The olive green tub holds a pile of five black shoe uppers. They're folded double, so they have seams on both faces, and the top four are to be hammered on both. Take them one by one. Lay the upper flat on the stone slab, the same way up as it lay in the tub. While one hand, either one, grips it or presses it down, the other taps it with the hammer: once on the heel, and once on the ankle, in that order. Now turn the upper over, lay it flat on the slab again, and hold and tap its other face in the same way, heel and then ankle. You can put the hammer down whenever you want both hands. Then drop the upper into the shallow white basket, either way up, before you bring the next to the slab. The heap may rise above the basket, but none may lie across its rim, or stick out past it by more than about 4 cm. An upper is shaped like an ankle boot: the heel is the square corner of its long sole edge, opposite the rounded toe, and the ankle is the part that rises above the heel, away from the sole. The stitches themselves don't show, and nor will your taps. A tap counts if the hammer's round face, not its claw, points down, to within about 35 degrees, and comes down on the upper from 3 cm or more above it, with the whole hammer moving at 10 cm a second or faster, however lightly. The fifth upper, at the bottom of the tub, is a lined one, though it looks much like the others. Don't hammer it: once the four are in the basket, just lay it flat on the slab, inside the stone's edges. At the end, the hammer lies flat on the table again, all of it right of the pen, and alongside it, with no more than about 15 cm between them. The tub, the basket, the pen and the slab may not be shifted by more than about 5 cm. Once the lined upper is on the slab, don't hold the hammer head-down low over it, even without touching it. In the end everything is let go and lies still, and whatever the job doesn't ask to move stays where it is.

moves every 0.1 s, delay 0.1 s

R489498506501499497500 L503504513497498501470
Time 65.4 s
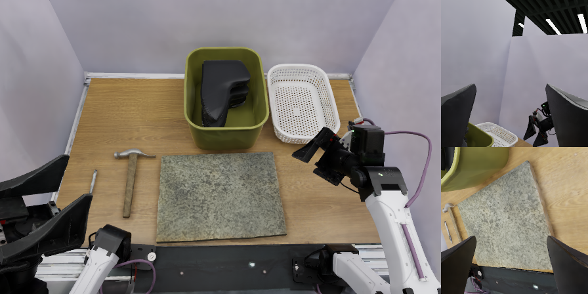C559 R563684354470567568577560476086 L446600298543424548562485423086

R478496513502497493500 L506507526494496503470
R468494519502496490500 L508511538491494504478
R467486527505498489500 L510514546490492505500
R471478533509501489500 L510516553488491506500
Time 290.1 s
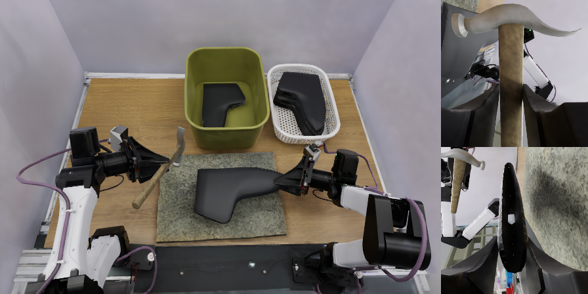C559 R544703347406514532517598505030 L467674344585530543517406531028

R513448495491506512490 L486487522502494496490
R513446496493505512490 L486488522501493496490
R513445497495505511490 L486487523502493496490
R515445501497507510490 L486488522502493497490
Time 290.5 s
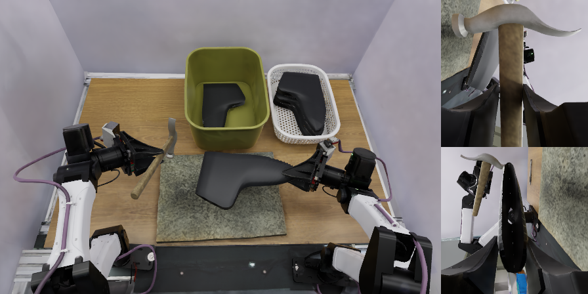C559 R548690347410510543511599500030 L462674351581529551513406533028

R517443505499509510490 L486489521502493497490
R517446508500509509490 L487491519501494497490
R519452514501514507490 L488492519501493498490
R520457519502517506490 L488494519500493498490
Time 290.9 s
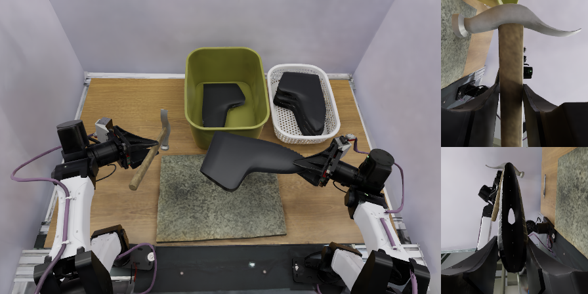C559 R553678349416505554504600497030 L459673356578527557509406532028

R522464524502522505490 L488495519500493498490
R523469528503524504490 L487497519500493499490
R524475531503526504490 L488498518499493500490
R525478533504527503490 L489499516499493500490
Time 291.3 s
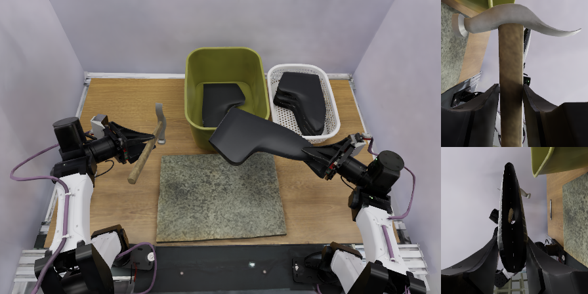C559 R559672356429504570501600496030 L456672360576525561505405532028

R525479533506528502490 L492499512499495500490
R524480533507528502490 L494498509500496500490
R523480532507528502490 L495498507500497500490
R522480532508528502490 L496499506499497500490
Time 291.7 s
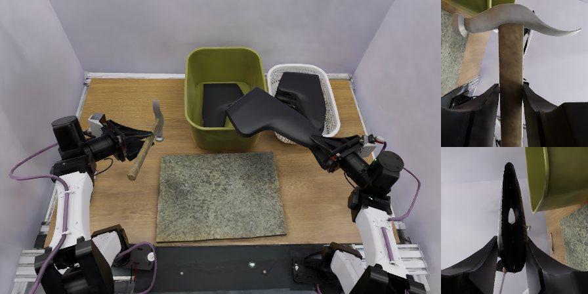C559 R566672365451505587501600494030 L455671362574524563504405532028

R523480532508528502490 L496500506499497500490
R524479532509529502490 L496500506
R526479533509529502490 L496500505
R527476534510530502490 L497500504
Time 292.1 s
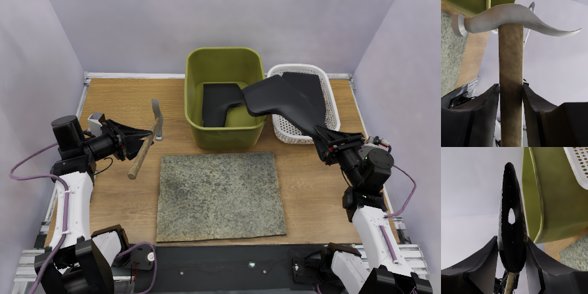C559 R572674373476508597502600492030 L455671363573524563503405532028

R528472534512530502490 L498499502
R528465534514531502490 L500498501
R529459535516531502490 L500498500
R529454537518531502490 L500498500
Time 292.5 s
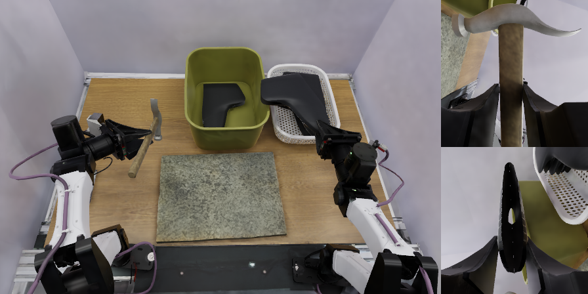C559 R578680382503514599503599486030 L454672364572525564503406533028

R527456539518527503490 L500498500
R523460540516523504490 L500498500
R517466539515516505490 L500498500
R510470539513509506490 L500498500
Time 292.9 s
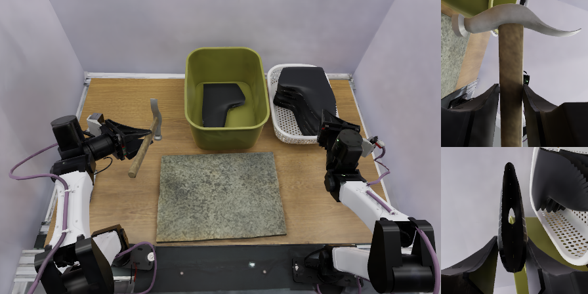C559 R584682393528515595504599484030 L454672364572525564503406533028

R504476537513504507490 L500498500
R499481537511501508490 L500498500
R498485530511500507490
R497486524512499506490
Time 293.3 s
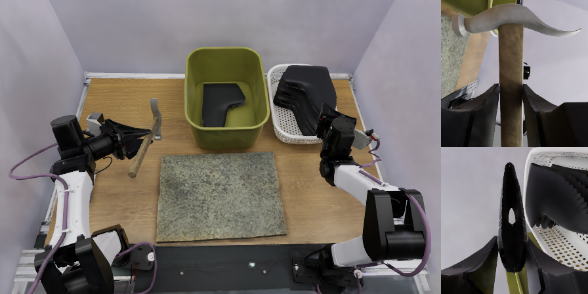C559 R587687402534519592503598478030 L454672364572525565503406533028

R497484518513499506490
R497476515514499506490
R497474513515499506490
R497475512514499505490
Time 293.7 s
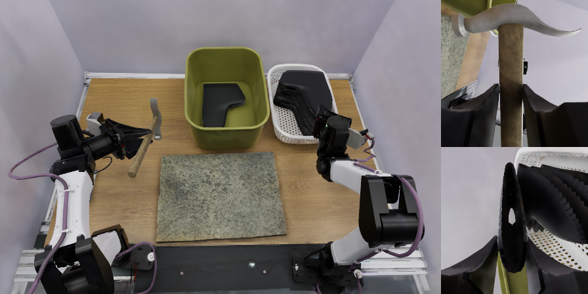C559 R587693405534522591502597475030 L454671364572525565503406533028

R497478513513499505490
R496480512512499505490
R496481511512499505490
R496483511511499505490
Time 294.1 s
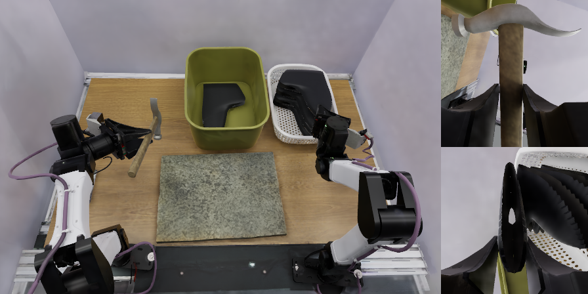C559 R587694406534521591502597476030 L454671364572525565503406533028

R497485511510499505490
R498485510509499505490
R498484509509499504490
R497483508509498504490
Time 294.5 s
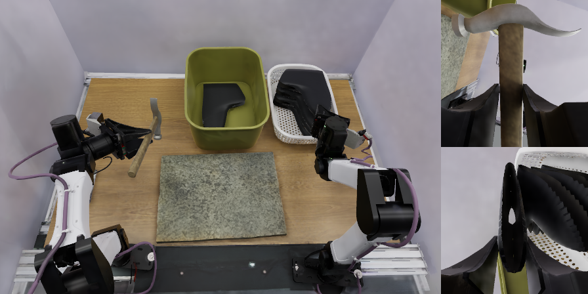C559 R587695407535521592502597477030 L454671364572525565503406533028

R496483508509498504490
R496483508509498504490
R496483508509498504490
R496483507508498504490
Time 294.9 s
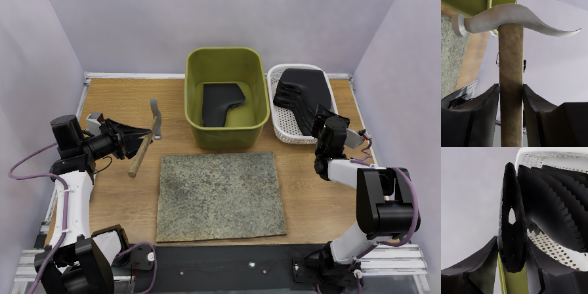C559 R587695407535520592502598478030 L454671364572525565503406533028

R496482506508498504490
R497483505507499503490
R498484504506499502490
R500488502505500501490
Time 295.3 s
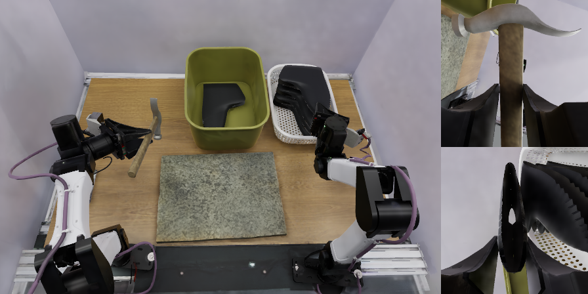C559 R586693408533518593499598481030 L454671364572525565503406533028

R500493501503500500490
R501497500
hold
R501502499
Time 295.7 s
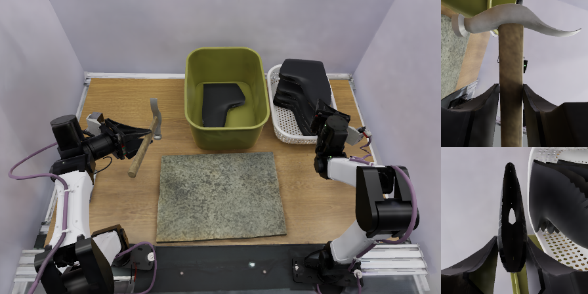C559 R586691409532514594499599486030 L454671364572525565503406533028

R501502499
R501502499
R501502499
R501502499
R501502499
R500502499
R501502499
R500502499
R500502499
R500502499
R501502499
R500502499494500502530 L496508500501501508490
R500503498489500504530 L491515500503501515490
R500502498484500506529 L487523499504502522490
R500501497482500508500 L484531498504501526490
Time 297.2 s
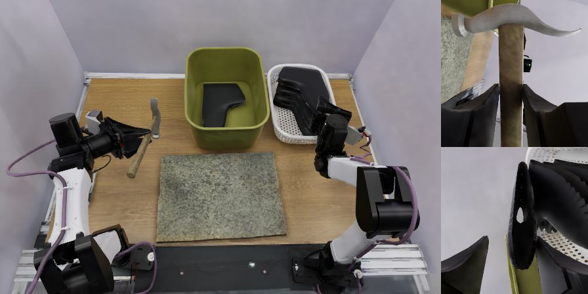C559 R586691409532518593497598482058 L453672364572527564510405529028

R500506495479500508500 L483537497502501528490
R500515493475500509500 L482540497502500530490
R500521490472500509526 L481540497502500530490
R500521488471500510526 L480539496502500531490
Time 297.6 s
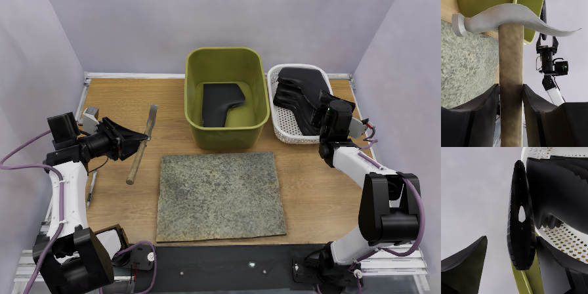C559 R585687411531531590491595471063 L449679365565539565533408522028

R499519483471500510519 L479537496502500531490
R499519478470500510500 L478537497503500532490
R497519472470500511500 L478536497503501532490
R496519467469500511500 L478537496503501532490
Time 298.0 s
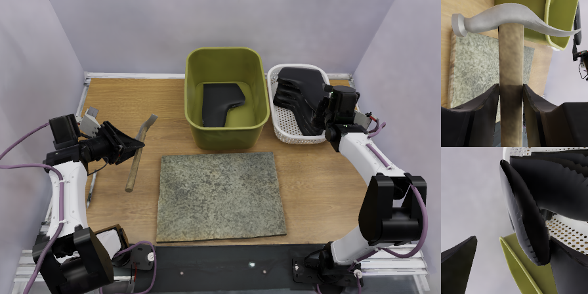C559 R585685411528549583484587454085 L443688365554552567556419517028

R496519464468500511500 L480539494503501532490
R495518461467500511500 L481542493503501532490
R491517467472494503500 L480545493503501532490
R487521473476488495500 L477544496504500533490
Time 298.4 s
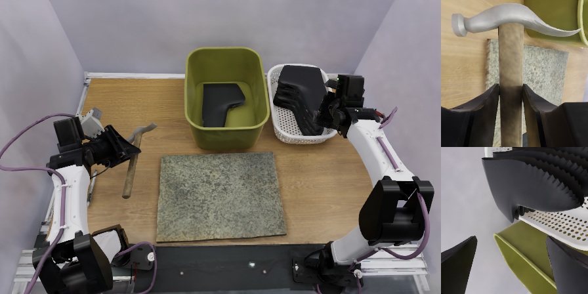C559 R584680406523564573477577440085 L439695364541561568576436512028

R482525477479483488500 L474543499505500533490
R479521481482479484500 L473542501506499534490
R475513485485476482500 L471542502507499534490
R476508487487475480500 L471542503508499535490
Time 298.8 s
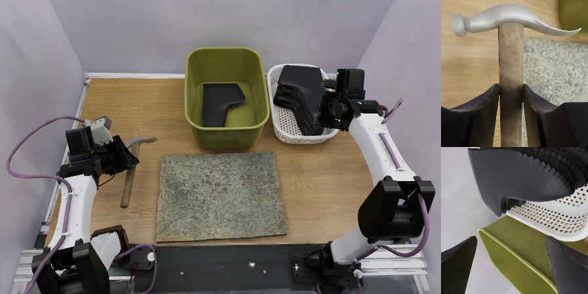C559 R581680404520569569491572431085 L435707362527567569590457507028

R476508489488475479500 L470540504509499534490
R476511489488476478500 L470538505509498533490
R474514489488476478500 L472532507509498528490
R473514489488477477500 L475527508509497524490
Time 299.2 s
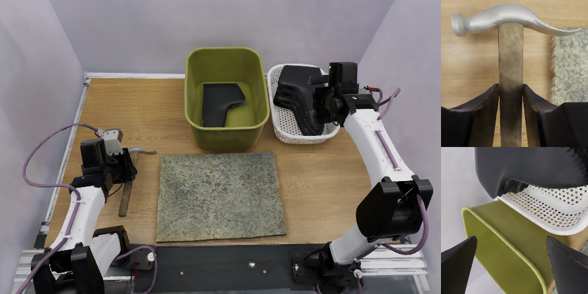C559 R573676404516567573519570431085 L430720361513570570598481502028

R472514490489477477500 L479521509508496518490
R471514491489477477500 L483519508507496513490
R470516491489477477500 L486517506505496510490
R469517492489478476500 L487515505505496508490
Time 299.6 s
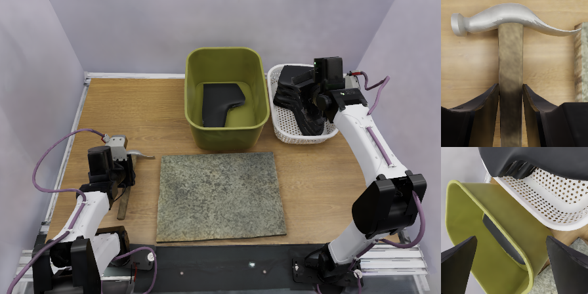C559 R563674405511565575545564438085 L427727362506568573600492500028

R467519492490478476500 L488513504504496508490
R466519491490478476500 L489512502504496507490
R466519491490478476500 L489509501504496507490
R467518492491478475500 L490506500503496507490
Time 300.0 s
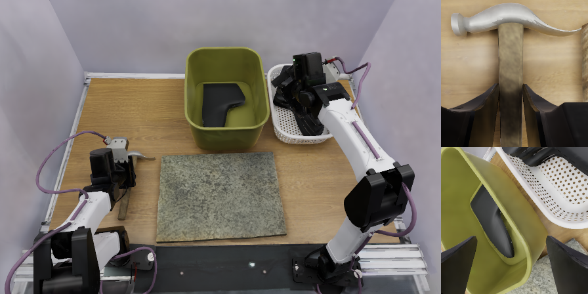C559 R551674406507565576568553449085 L427730363505567574600493500028

R468518492491478475500 L490505500503496506520
R468519491491478475500 L490505500502496506520
R468519491491478474500 L490505499502496506520
R468519492491478474500 L491510494499496506500
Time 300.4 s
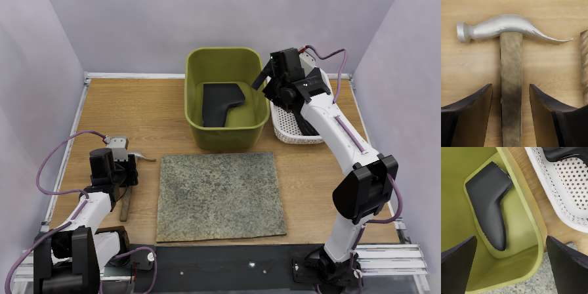C559 R538674408502564577586539466085 L426728365504564577600494499046

R468521491491478475500 L492514489496496505500
R469524491490479475500 L494515488495496504500
R471530490490480476500 L496496490496497502500
R471533490490482478500 L498477494497498501500
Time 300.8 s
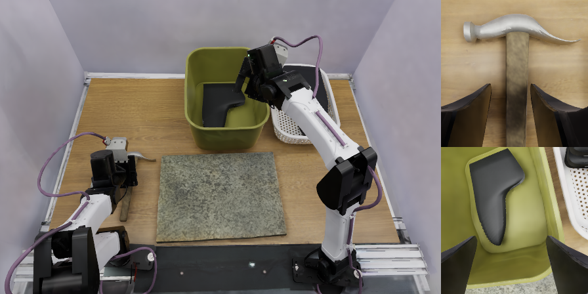C559 R525674409496564577596523485085 L425730364500563577600498502047

R483531488490487482500 L499475496
R485534489490490484500 L500464500
R485535490490491486500 L501462498496500499500
R490530491491493489500 L501472495495500499500
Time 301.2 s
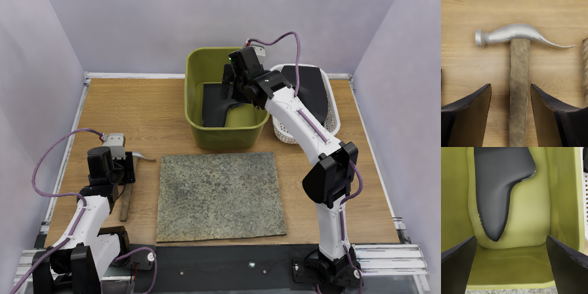C559 R516679410494567574599512498085 L424722364498562578600499503047

R486537490490494490500 L502470496496500499500
R486542488490495491500 L502475494496500499500
R483546489490496493500 L502472494495500499500
R480551489489496494500 L502465496497500499500
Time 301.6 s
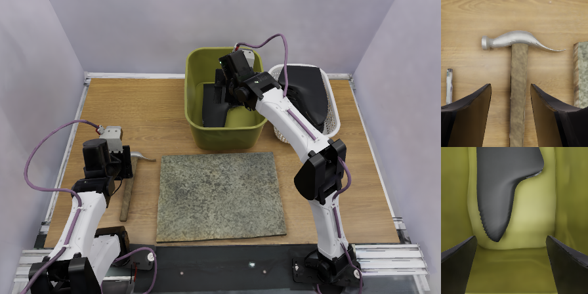C559 R511685410493569572600508502085 L424714364498563577600500503047

R478552491490497496500 L502473496
R478552493490497497500 L502484495497501498500
R483539493492498498500 L502495494496501498500
R483534493493498499500 L502497495497501498500
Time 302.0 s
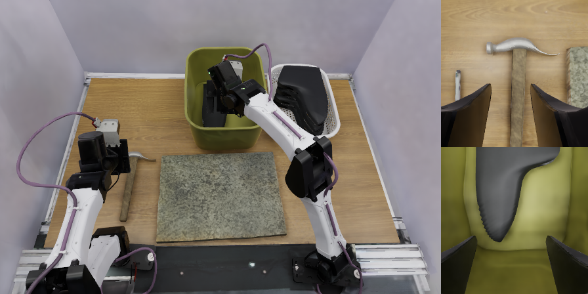C559 R506698410494574567600504504085 L424707364498563577600500503047

R484529493493498500500 L502494498
R483527494494499501500 L502493499
R486525492494499500500 L502493500
R489526490493499499500 L502494500
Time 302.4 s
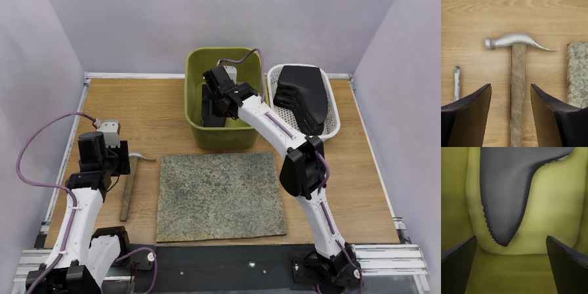C559 R502703411492575566600506505085 L424707363498565576600500503047

R490524490493499499500 L502498500
R490523491494499499500
R491523491494499499500
R491524489493498498500
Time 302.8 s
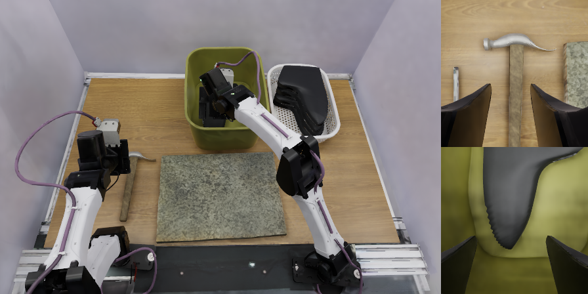C559 R500706411492576565600507505085 L425706363499565576600499502047

R491523489493498498500
R491523490493498498500
R493522488493499498500
R496520488493499498500
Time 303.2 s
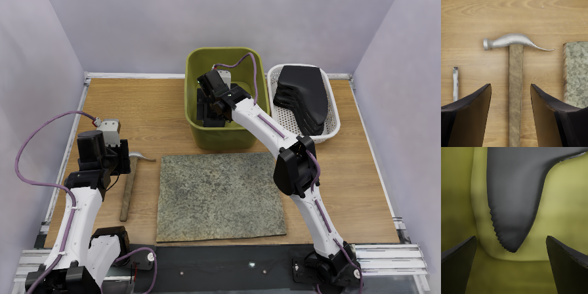C559 R497709412490576565600507506085 L425706363500565576600499502047

R498517487494499497500
R499516487494499497500
R499516488494499497500
R499516488494499497500
R500516488494499497500
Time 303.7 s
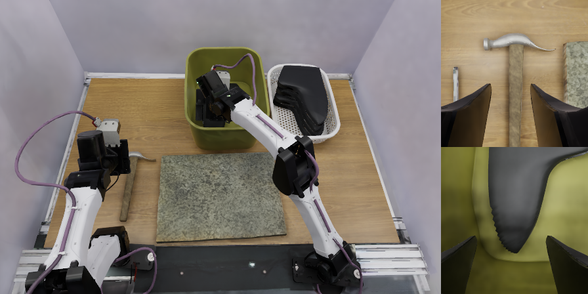C559 R497710412490576564600508506085 L425706363500565576600499502047

R501514489494499497500
R503509492496500498500
R504505496497500498500
R503501499
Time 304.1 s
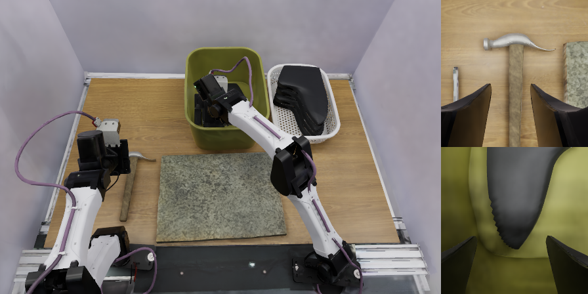C559 R496713409491579561600506507085 L425706363500565576600499502047

R502500500
R501498501
R500496503
R499495503
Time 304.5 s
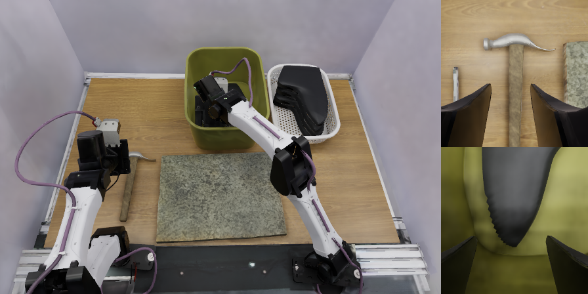C559 R497714408492581559600505507085 L425706363500565576600499502047

R500496503
R500497502
hold
hold
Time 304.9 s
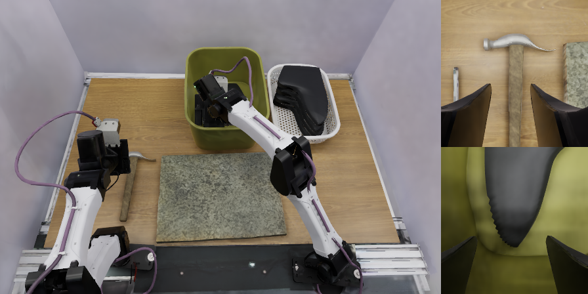C559 R496713408492580560600506507085 L425706363500565576600499502047

R500509505
R500517508501500500500
R499525511
R498531513502499500500
R500536514
R502536515
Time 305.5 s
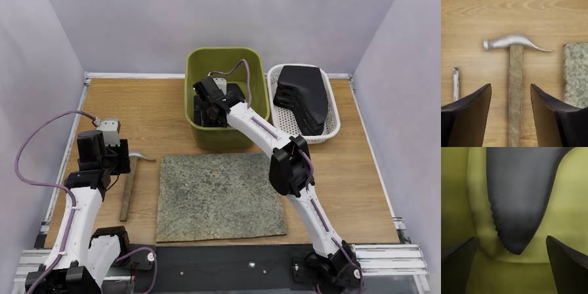C559 R495718410491579560600506507085 L425706363500565576600499502047

R503527514
R503522515
R503518514
R502515514
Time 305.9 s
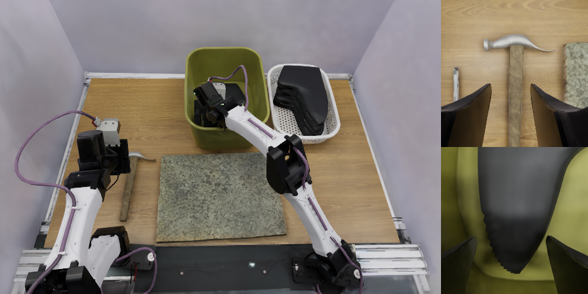C559 R495725413491580560600505507085 L425706363500565576600499502047

R501509514
R500504514503499502500
R500503514503499502500
R499504514502499501500
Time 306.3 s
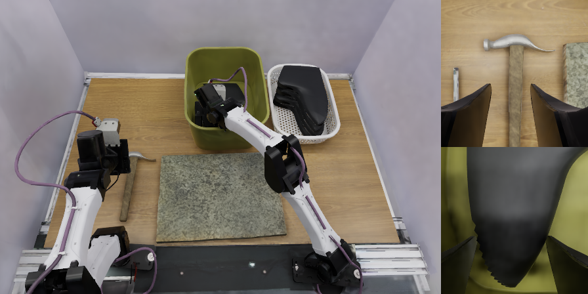C559 R496729415492580560600505507085 L425706363500565576600499502047

R499506516
R499506515
R503504509
R504502504
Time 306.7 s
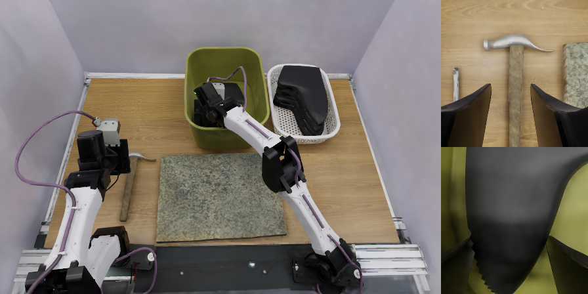C559 R494730418491579561600506507085 L425706363500565576600499502047

R505501503
R505501503
R505501503
R504501503
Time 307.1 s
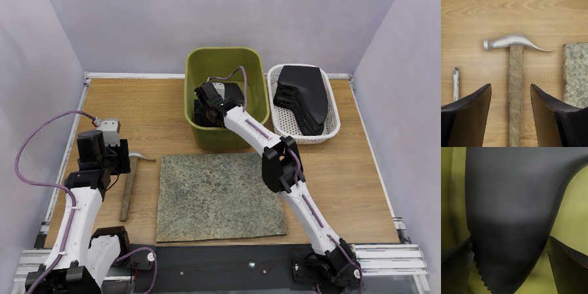C559 R494730418490579561600506508085 L425706363500565576600499502047

R504501502
R504501502
R503501502
R503501502
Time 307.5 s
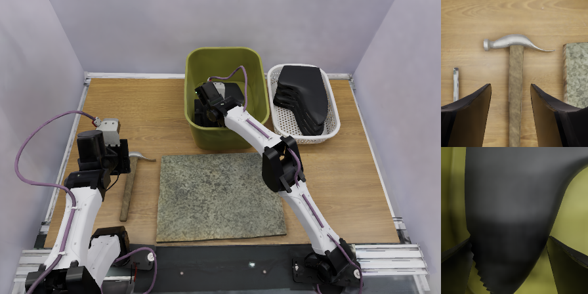C559 R495730419490579561599506509085 L425706363500565576600499502047

R502501501
hold
hold
hold
R501501500501500500460
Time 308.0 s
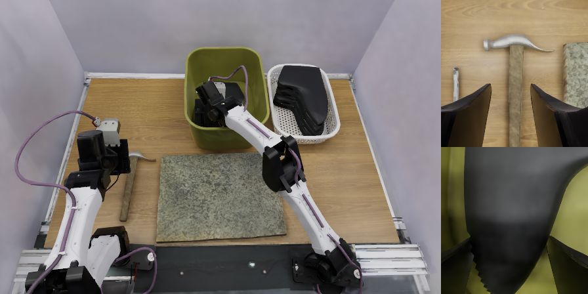C559 R495731419490579561599506508085 L425706363500565576600499502047

R501501500501500500460
R501501500500500500460
R500501499500500500460
R500501498500500500460
